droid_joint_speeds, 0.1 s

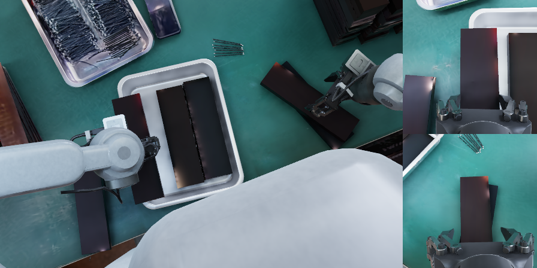R joints -169 20 103 127 62 -42 -10, 261 -378 94, 25 15 -96, 53 -85 0, 89. L joints 148 56 -82 -126 -147 -4 -63, 300 87 87, 21 -2 -98, -12 -99 0, 72. Camera 119 -13 1048, 16 -6 -99, -36 -93 0

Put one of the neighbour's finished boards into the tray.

[0.01, -0.01, -0.01, 0.00, -0.01, 0.02, 0.00, 0.00, 0.17, 0.24, -0.23, 0.24, -0.01, 0.13, -0.14, 0.35]
